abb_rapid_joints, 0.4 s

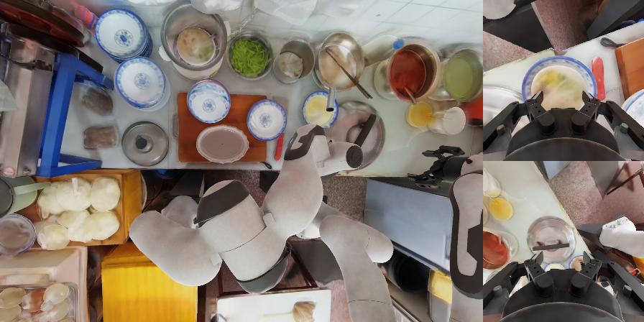R joints -22 -44 -14 -148 -10 104 51, 255 -508 350, -1 0 -100, -82 57 1, 85. L joints -47 30 -16 -113 13 141 84, 280 -237 66, -1 1 -100, 34 94 1, 85. Camera 318 185 969, -9 -14 -99, 2 -99 14
T_ROB_R: MoveAbsJ [-21.6,-43.8,-13.7,-147.9,-9.8,104.4,51.0], vmax, fine, tool0;
T_ROB_R: g_MoveTo 84.9;
T_ROB_L: MoveAbsJ [-46.8,30.2,-16.2,-113.0,12.7,140.8,84.1], vmax, fine, tool0;
T_ROB_L: g_MoveTo 84.9;

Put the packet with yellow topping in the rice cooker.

T_ROB_L: MoveAbsJ [-47.9,34.5,-15.0,-111.2,13.9,143.8,83.0], vmax, fine, tool0;
T_ROB_L: g_MoveTo 85.0;
